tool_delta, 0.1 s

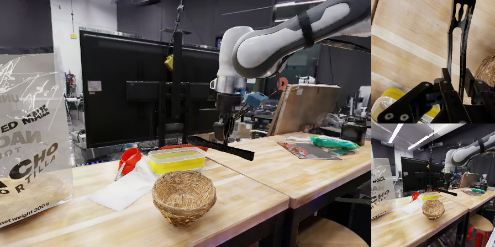R 124 184 645, -5 100 8, -50 5 -87, 23. Camera 345, 1 18 98, 100 -4 0

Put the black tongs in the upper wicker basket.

R485539494503494530477
